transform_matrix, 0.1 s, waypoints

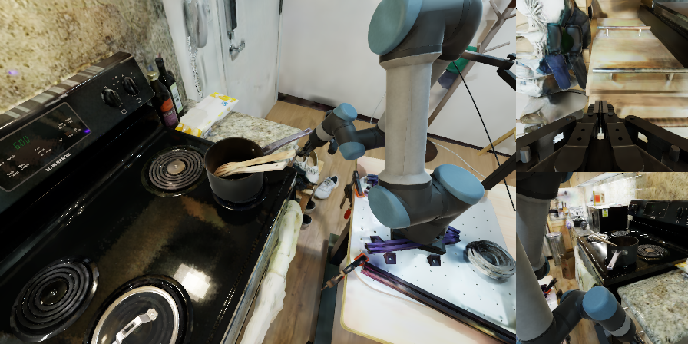R 444 -217 85, 44 0 -90, 0 100 0, 1. Camera 315 551 845, 26 -59 -76, -91 -41 0
matrix: -0.896 -0.004 0.444 0.444 -0.005 1.000 -0.001 -0.217 -0.444 -0.003 -0.896 0.085; gripper: 0.001

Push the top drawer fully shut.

matrix: -0.897 -0.005 0.443 0.448 -0.005 1.000 0.001 -0.217 -0.443 -0.001 -0.897 0.085
